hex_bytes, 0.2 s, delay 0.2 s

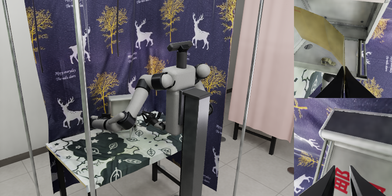R -28 779 1801, -74 -42 52, -30 90 31, 20. L -235 748 1639, 39 16 91, -3 -98 18, 1. Camera 959, 0 34 94, 100 0 0

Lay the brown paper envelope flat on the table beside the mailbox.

800800800800800800C7594B7D77A981F940786FFF
